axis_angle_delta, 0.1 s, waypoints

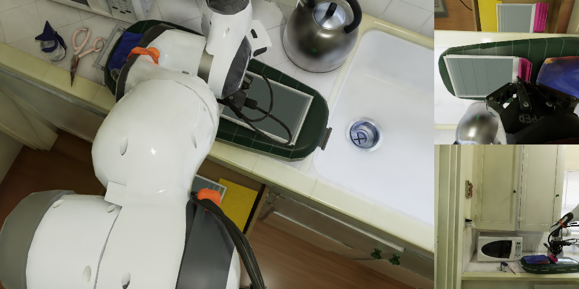R 568 -49 116, 0 0 -100, 28 96 0, 3. Camera 171 -82 997, 28 3 -96, 12 -99 0

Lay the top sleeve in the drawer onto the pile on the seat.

position: -0.3 0.0 0.1; gripper: 0.0
